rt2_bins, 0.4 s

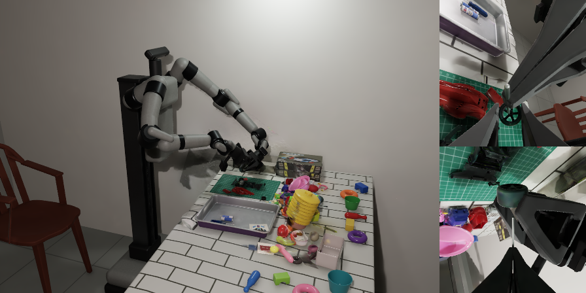R 464 -15 139, 48 61 -63, -56 77 31, 1. L 436 -15 98, -36 -90 -24, -73 11 68, 21. Camera 908 -1657 834, -32 88 -34, 94 34 0

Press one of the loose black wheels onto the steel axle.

0 128 128 127 128 128 127 255 133 129 134 132 128 128 255
